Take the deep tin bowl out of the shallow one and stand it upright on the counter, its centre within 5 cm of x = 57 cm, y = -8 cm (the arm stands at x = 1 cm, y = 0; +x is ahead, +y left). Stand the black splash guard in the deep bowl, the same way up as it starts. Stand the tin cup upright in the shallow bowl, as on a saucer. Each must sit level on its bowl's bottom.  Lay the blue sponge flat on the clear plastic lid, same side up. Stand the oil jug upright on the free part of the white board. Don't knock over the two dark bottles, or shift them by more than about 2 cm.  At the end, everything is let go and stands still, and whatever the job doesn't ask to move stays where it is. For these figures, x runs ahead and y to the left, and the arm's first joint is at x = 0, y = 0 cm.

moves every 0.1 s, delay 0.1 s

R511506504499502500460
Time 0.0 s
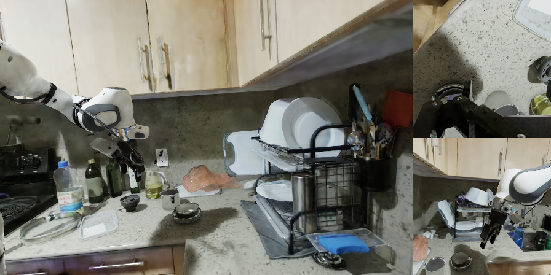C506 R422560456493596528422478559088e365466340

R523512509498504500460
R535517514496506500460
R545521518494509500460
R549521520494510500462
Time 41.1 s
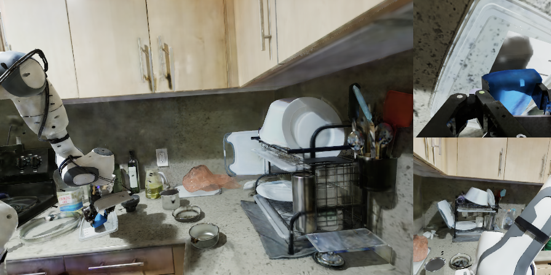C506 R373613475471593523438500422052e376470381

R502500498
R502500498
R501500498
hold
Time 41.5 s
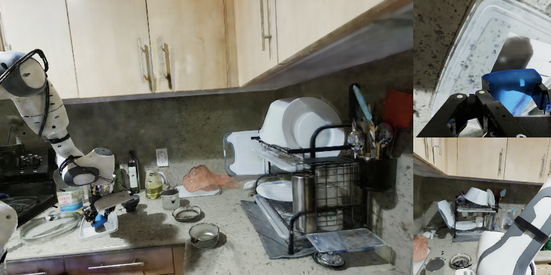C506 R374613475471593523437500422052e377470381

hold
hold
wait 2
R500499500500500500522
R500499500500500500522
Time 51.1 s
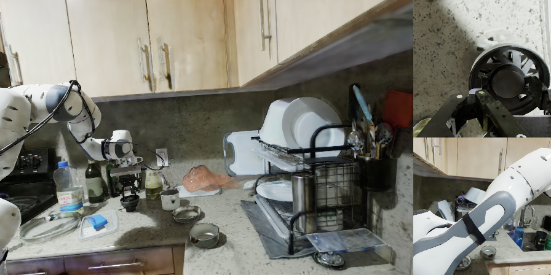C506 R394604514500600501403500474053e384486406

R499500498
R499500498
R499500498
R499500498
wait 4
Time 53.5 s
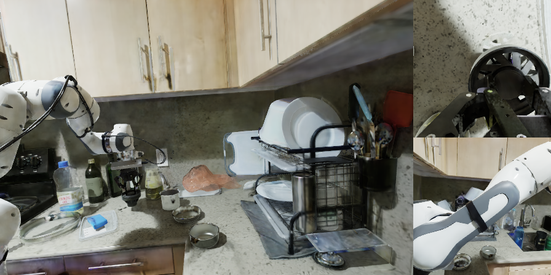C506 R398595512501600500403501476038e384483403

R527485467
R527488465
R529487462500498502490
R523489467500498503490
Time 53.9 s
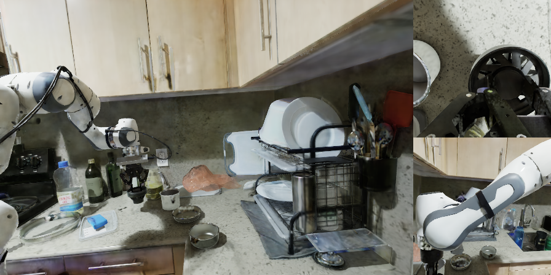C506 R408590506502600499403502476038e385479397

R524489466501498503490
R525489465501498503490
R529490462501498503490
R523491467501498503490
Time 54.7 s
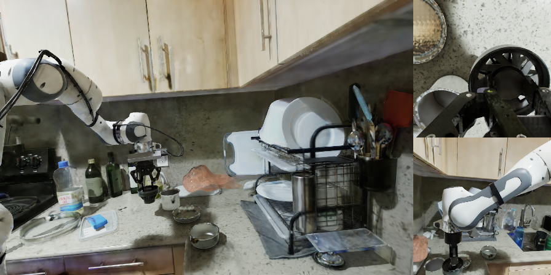C506 R427585490502600498403501476038e387474387

R524494468502498502490
R525494467502498503490
R528494465502498503490
R522495470502498503490
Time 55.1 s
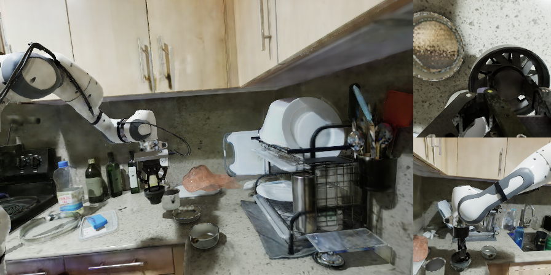C506 R437583483502600498403502476038e388472383

R523495469502498503490
R524496468502498502490
R528496465502498502490
R522497470503498502490
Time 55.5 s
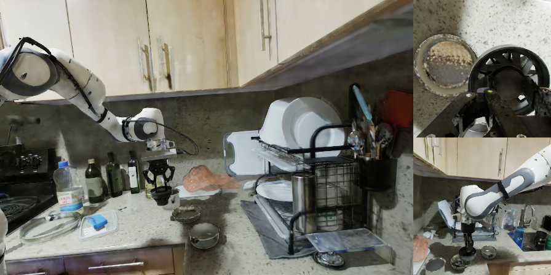C506 R447582474502600498403501476038e389471379

R523497470503498502490
R524497469503498503490
R528498467503498502490
R522498472503498502490
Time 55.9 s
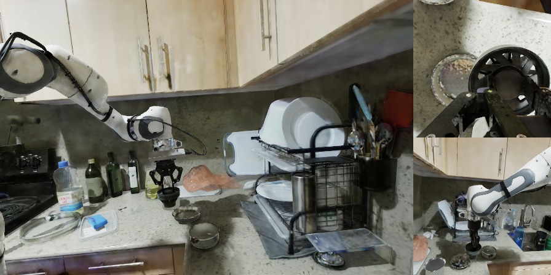C506 R457581466502600498403501477038e390470377

R523499472503498502490
R524500471503497502490
R528501469503497502490
R522501473503498502490
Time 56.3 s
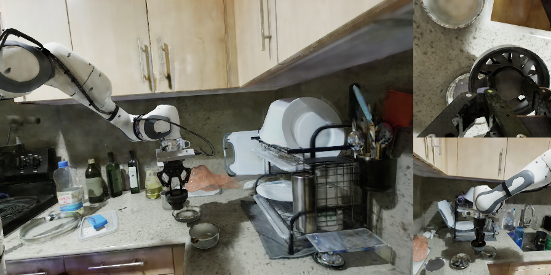C506 R466581458502600497403501476038e392470375

R523503473503498502490
R523505475503498502490
R523506476503498502490
R522507478503498502490
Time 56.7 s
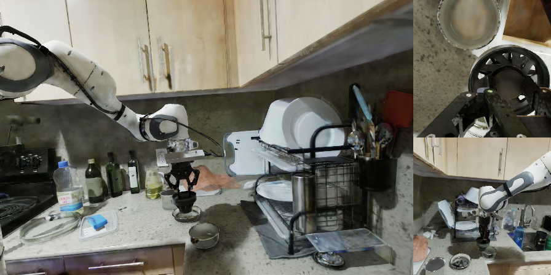C506 R473581451502600497403501476038e393470374

R515508485503498502490
R511511490503498502490
R509513494503498502490
R509514496503498501490
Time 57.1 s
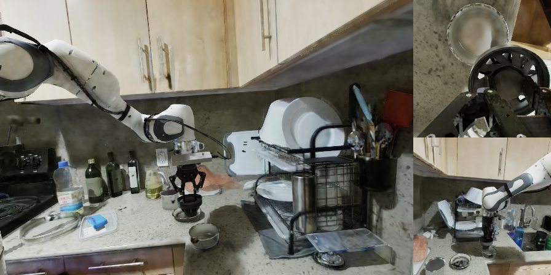C506 R478582445500600497403500476038e395471373

R510513496504498501490
R510512497504498500490
R510511497504498500490
R509511498504498500490
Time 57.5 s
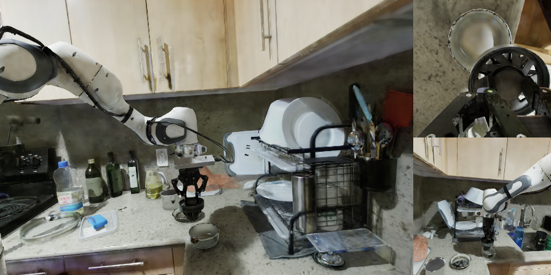C506 R480584443500600496403499476038e396471374

R509511498504498500490
R508509499504499500490
R506507500504499500490
R505506501504499500490
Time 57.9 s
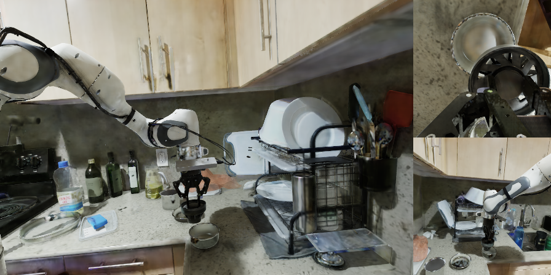C506 R482586442500600496403499476038e397472374

R504504502504498500490
R504504502504498500490
R504504502504498500490
R503504501504499500490
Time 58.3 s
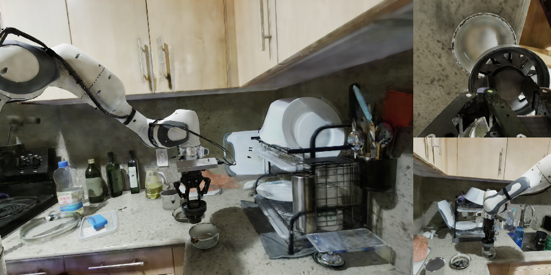C506 R482586442500600497403499475038e397472375

R501504500
R499502500
R498501500
R498499501
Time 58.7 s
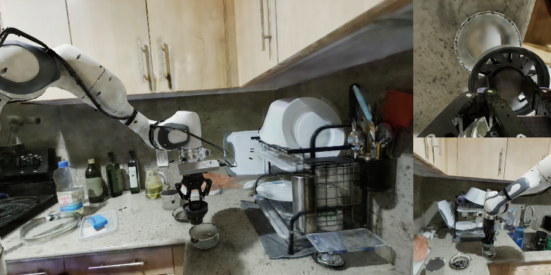C506 R483588442500600500403500475038e398472374

R498499501
R498498501
R498499501
R498499500
R498498500
hold
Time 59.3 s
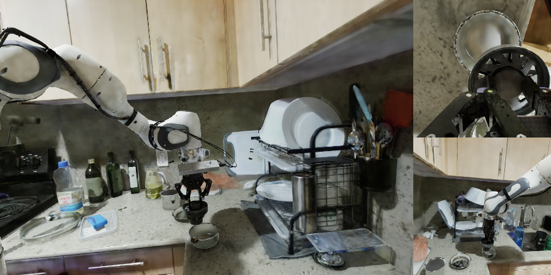C506 R483588443500600500403500474038e398472374

hold
hold
hold
hold
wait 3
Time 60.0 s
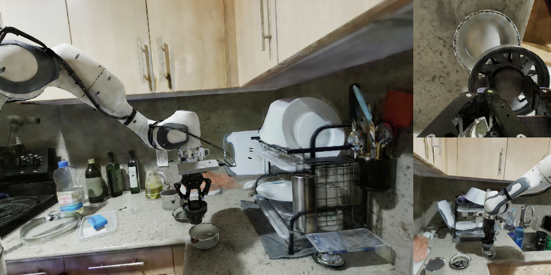C506 R483587442500600500403500475038e398472374

hold
R509503493
R518506486
R522516483
R523524484
R520529488
R514531494
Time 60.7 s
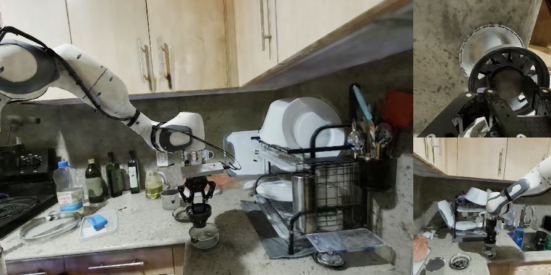C506 R487591437500600501403500476038e399472374

R510528499
R507524501
R506520502
R506516502
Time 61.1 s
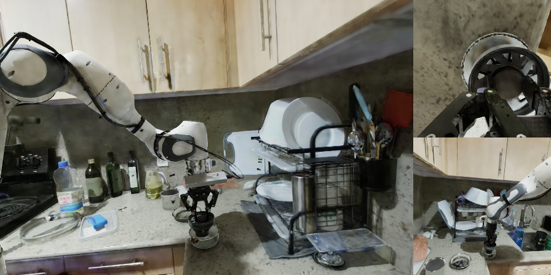C506 R488597436500600500403500476038e402474376

R506515502
R506514502
R505515502
R505514501
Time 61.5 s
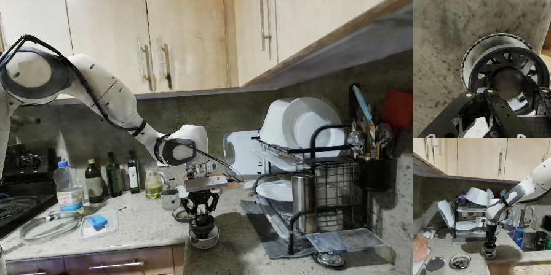C506 R489600436500600500403500476038e403475377

R505511501
R505509502
R505506502
R505506502
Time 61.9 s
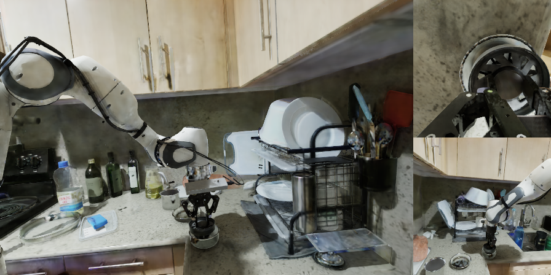C506 R489602436500600500403500476038e404475378

R505505502
R505505502
R505505501
R505504501
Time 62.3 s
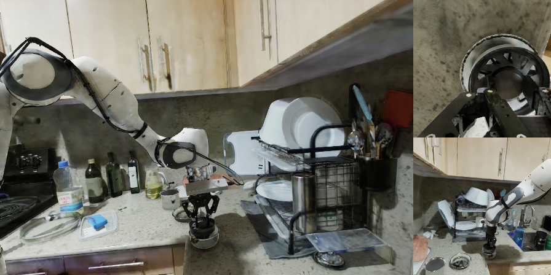C506 R489603437500600500403500475038e404476378

R504502501
R504500501
R502499501
hold
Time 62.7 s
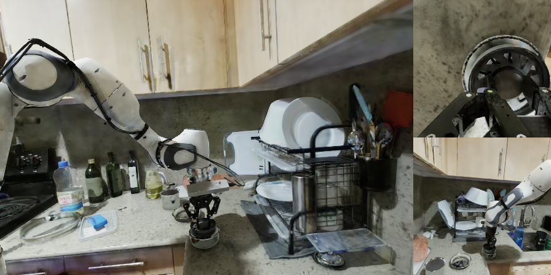C506 R490603437500600500403500475038e405476379

hold
hold
hold
hold
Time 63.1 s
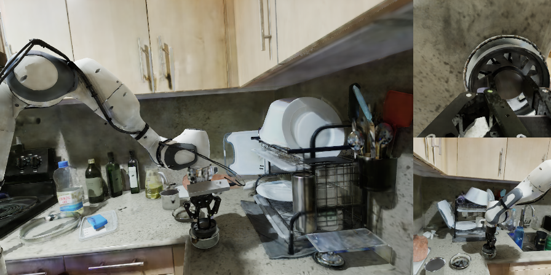C506 R490603437500600500403500475038e405476379

hold
hold
hold
R499500499499500501515
R499500499499500501515
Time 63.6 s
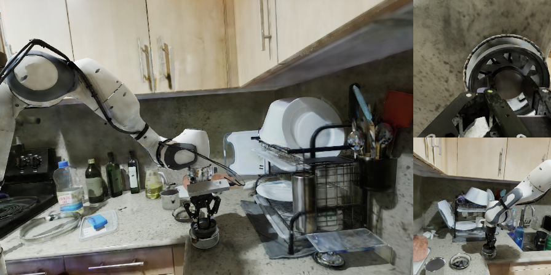C506 R490603437500600500403500474038e405476379

R499499500499500501515
R500500500500500500509
hold
hold
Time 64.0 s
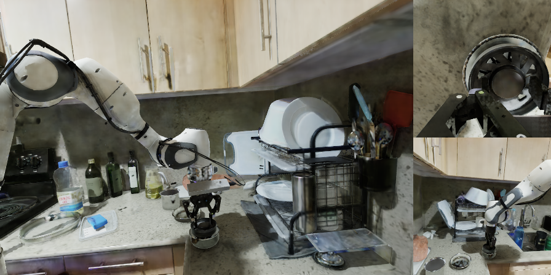C506 R490603437500600500403500474053e404476379

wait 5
R499486502
R497471504
R489464515
R481461524
R474463530
R478474523
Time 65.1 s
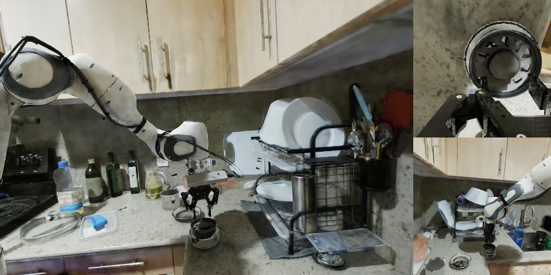C506 R487594443500600501404500474053e402475378

R477480524
R477483525
R474483530498501498500
R479485524498501498500
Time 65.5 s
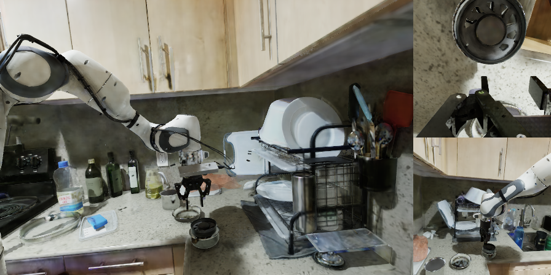C506 R481590451499600502404500474053e399474378

R478485525498501498500
R478486526
R475485530
R480487524
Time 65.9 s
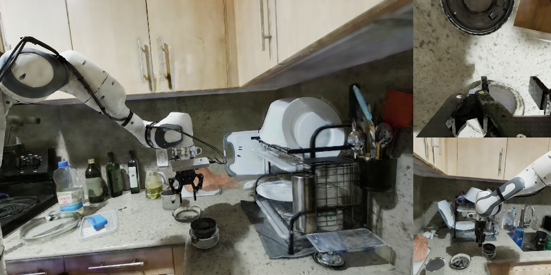C506 R474588460500600502404500474053e397474380

R480488526498501498500
R480490527498501498500
R477490532498501498500
R482493526498501498500
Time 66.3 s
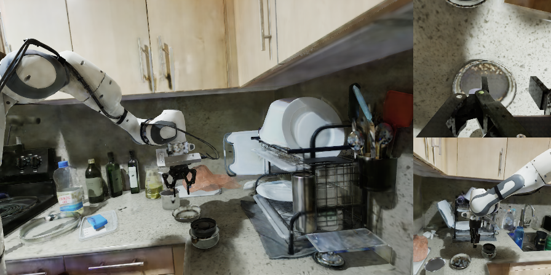C506 R465584470500600502404501474053e395474382

R482494528498501498500
R482496530498501498500
R479495535497501498500
R484496528497501498500
